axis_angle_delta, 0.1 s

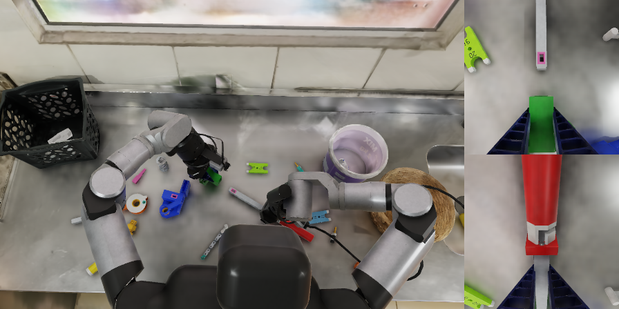R 317 -84 23, 10 16 -98, -87 50 0, 16. L 416 85 55, -25 -46 -85, -87 49 -1, 28. Camera 7 32 1181, 40 0 -92, 3 -100 1

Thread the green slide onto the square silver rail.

right position: 0.0 0.0 -0.4; rotation: -0.03 0.33 -0.95 0.2; gripper: 0.0
left position: 0.0 0.0 0.0; rotation: 0.84 -0.37 -0.41 0.1; gripper: 0.0
